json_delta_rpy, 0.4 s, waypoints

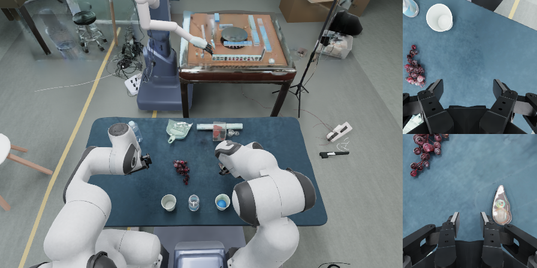R 440 -132 99, 9 38 -92, 74 -64 -19, 31. L 338 286 277, 0 0 -100, -41 91 0, 72. Camera -108 -21 1256, 56 2 -83, 5 -100 1

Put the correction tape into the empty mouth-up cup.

{"right": {"position": {"x": 32.9, "y": -47.1, "z": -9.2}, "rotation": {"roll": -11.4, "pitch": -4.9, "yaw": 6.7}, "grip": 0.69}, "left": {"position": {"x": 0.0, "y": -0.2, "z": 0.0}}}
